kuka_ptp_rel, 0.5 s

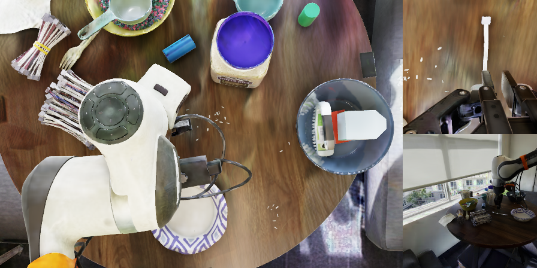R joints -2 21 7 -93 -5 112 -6, 652 37 63, -2 -2 -100, -22 97 -2, 16. Camera 614 -64 852, 5 3 -100, 0 -100 -3

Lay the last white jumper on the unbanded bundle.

PTP_REL {A1 -0.07, A2 0.84, A3 -0.22, A4 -2.38, A5 -0.35, A6 3.29, A7 -0.28}
GRIP(15.8)
